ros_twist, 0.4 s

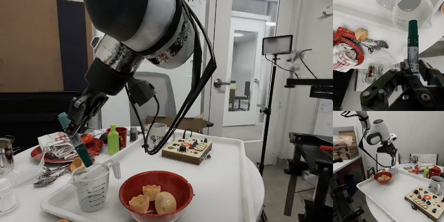R 689 204 191, 53 19 -83, -35 94 -2, 20. Camera 344 485 306, 39 -90 -18, -92 -40 2

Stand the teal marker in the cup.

twist: {linear: {x: -0.021, y: -0.009, z: -0.054}, angular: {x: 0.00, y: 0.00, z: 0.00}}
gripper: {position: 0.000}
